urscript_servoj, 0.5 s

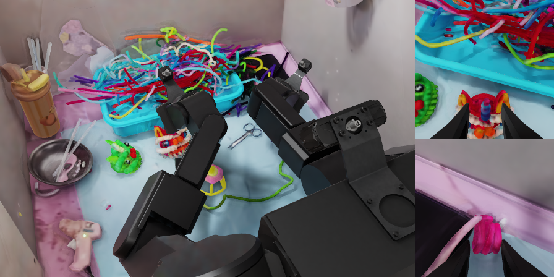R joints -37 -5 1 -51 -11 -72 30, 547 -316 14, 29 -66 -69, -93 -36 -4, 32. L joints 39 -2 -50 77 14 56 -68, 563 43 108, 68 9 -73, 14 -99 0, 32. Camera -147 288 929, 57 -28 -77, -43 -90 0
servoj([-0.6507, -0.0811, 0.0254, -0.8864, -0.1897, -1.2601, 0.5231]) # right
rq_move(173) # right
servoj([0.6826, -0.0390, -0.8768, 1.3510, 0.2434, 0.9756, -1.1788]) # left
rq_move(174) # left

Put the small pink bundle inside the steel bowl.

servoj([-0.6507, -0.0717, 0.0263, -0.8822, -0.1883, -1.2579, 0.5311]) # right
rq_move(200) # right
rq_move(173) # left
